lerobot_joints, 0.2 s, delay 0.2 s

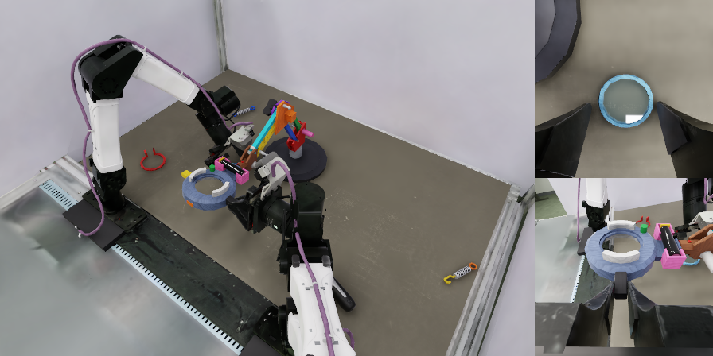R joints 37 37 13 19 -50 5, 106 -58 194, 3 100 -6, 99 -4 -16, 16. L joints -15 105 59 -29 37 67, 312 137 19, 3 -64 -77, -100 -3 -1, 86. Camera -230 -399 776, 54 42 -73, 60 -80 -1
{"right_j1.pos": 37.1, "right_j2.pos": 37.1, "right_j3.pos": 13.5, "right_j4.pos": 19.1, "right_j5.pos": -50.5, "right_j6.pos": 4.7, "right_grip.pos": 19, "left_j1.pos": -15.5, "left_j2.pos": 105.1, "left_j3.pos": 58.7, "left_j4.pos": -28.5, "left_j5.pos": 37.2, "left_j6.pos": 67.5, "left_grip.pos": 100}

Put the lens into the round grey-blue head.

{"right_j1.pos": 37.1, "right_j2.pos": 37.1, "right_j3.pos": 13.5, "right_j4.pos": 19.1, "right_j5.pos": -50.5, "right_j6.pos": 4.7, "right_grip.pos": 0, "left_j1.pos": -16.4, "left_j2.pos": 105.1, "left_j3.pos": 58.6, "left_j4.pos": -28.0, "left_j5.pos": 36.8, "left_j6.pos": 65.8, "left_grip.pos": 100}
